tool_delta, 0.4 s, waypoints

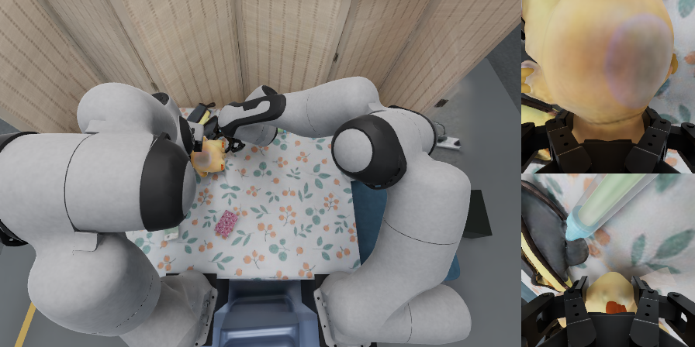R -166 829 474, -59 81 -8, 67 43 -60, 49. L -278 817 411, 0 100 0, -1 0 -100, 71. Camera 873, -1 92 39, 100 1 0

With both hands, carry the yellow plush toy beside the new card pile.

R479496453500500500460 L518512452500500500460
